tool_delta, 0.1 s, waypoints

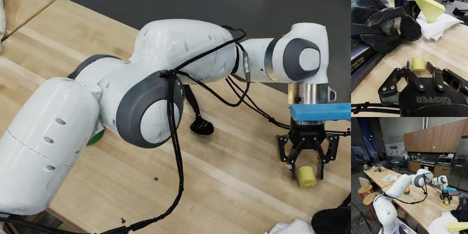R 302 877 512, 2 70 -71, -100 0 -3, 60. Camera 897, 0 79 62, 100 0 0

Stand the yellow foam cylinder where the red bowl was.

R500501498500500500499
